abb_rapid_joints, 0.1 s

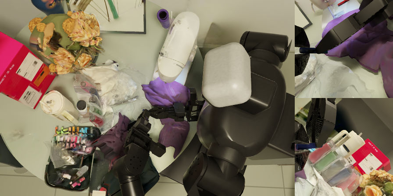R joints 20 -19 55 -94 -33 -42 -8, 289 52 151, 90 44 0, 34 -69 -64, 9. L joints -18 64 -39 -125 -65 -41 -25, 312 63 169, 19 -68 -71, 32 72 -61, 9. Camera 192 287 1258, 12 -26 -96, -90 -43 0
T_ROB_R: MoveAbsJ [20.1,-19.0,55.1,-93.6,-32.9,-42.2,-8.3], vmax, fine, tool0;
T_ROB_R: g_MoveTo 9.2;
T_ROB_L: MoveAbsJ [-18.2,64.5,-38.5,-125.5,-65.4,-41.4,-25.2], vmax, fine, tool0;
T_ROB_L: g_MoveTo 8.9;

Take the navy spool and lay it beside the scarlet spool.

T_ROB_R: MoveAbsJ [20.1,-19.0,55.1,-93.6,-33.0,-42.3,-8.1], vmax, fine, tool0;
T_ROB_R: g_MoveTo 0.0;
T_ROB_L: g_MoveTo 0.0;
